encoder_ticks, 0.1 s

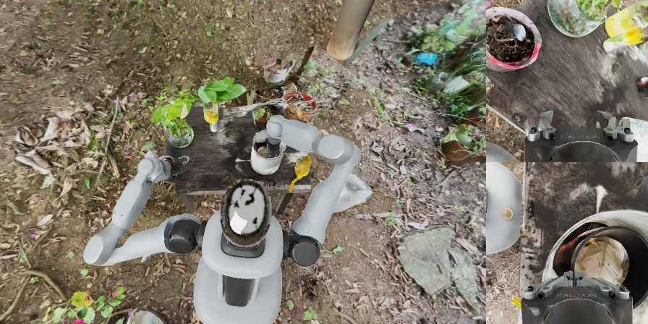R joints -119 -74 70 84 56 -25 -53, 513 -94 140, 1 0 -100, 98 22 1, 3. L joints 89 -26 -67 -126 -163 21 -69, 391 323 184, 50 -30 -82, 59 -57 57, 71. Camera -169 3 1377, 46 3 -89, 11 -99 2
691,1211,2841,3005,2687,1767,1440,3,3065,1756,1289,614,198,2287,1262,71

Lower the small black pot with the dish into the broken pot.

683,1210,2839,3003,2686,1767,1444,0,3065,1756,1289,614,198,2287,1262,70
